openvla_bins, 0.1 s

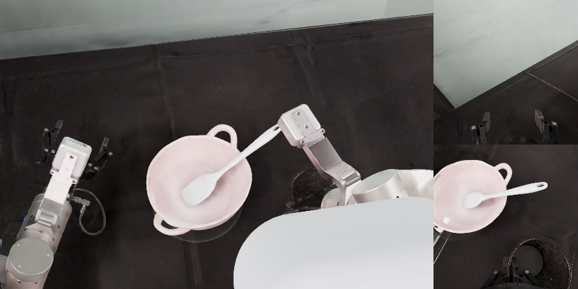R 121 93 1091, -32 5 95, 83 -46 30, 5. L -219 -10 1163, 17 -73 66, 92 35 15, 70. Camera 1055, 0 -55 -83

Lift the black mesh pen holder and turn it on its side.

127 125 123 127 127 129 0 130 128 126 127 134 124 255
